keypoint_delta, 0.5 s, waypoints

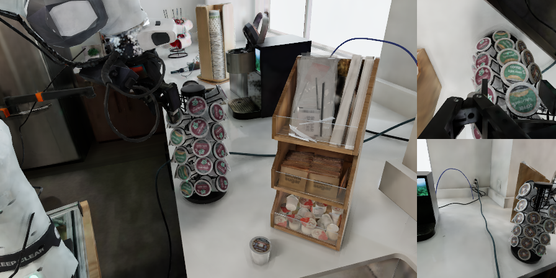R -124 255 589, 15 96 24, -75 -5 66, 63. Camera 572, -4 48 87, 100 9 0

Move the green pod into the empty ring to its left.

R479500502515489530507496505
